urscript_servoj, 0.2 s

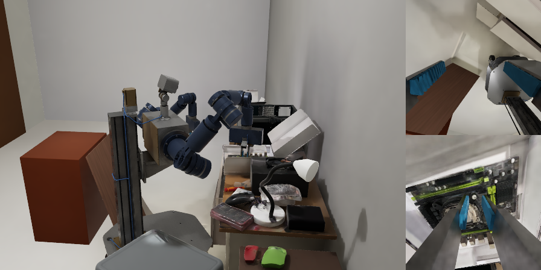R joints 58 68 131 92 143 -78 -10, 378 -339 67, 0 0 -100, -76 65 0, 21. L joints -136 -54 127 -131 -74 128 -73, 401 428 -107, 1 0 -100, 0 -100 0, 92. Torso joints 378. Base. Camera -485 -1836 817, 37 86 -34, 92 -39 0
servoj([1.0151, 1.1800, 2.2926, 1.6047, 2.4900, -1.3643, -0.1691]) # right
rq_move(198) # right
servoj([-2.3776, -0.9410, 2.2212, -2.2872, -1.2898, 2.2321, -1.2659]) # left
rq_move(1) # left
set_torso([0.378])
set_base([0.000, 0.000, 0.0000])

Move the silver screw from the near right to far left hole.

servoj([1.0146, 1.1791, 2.2905, 1.6088, 2.4890, -1.3591, -0.1683]) # right
rq_move(202) # right
set_base([0.000, 0.000, -0.0003])
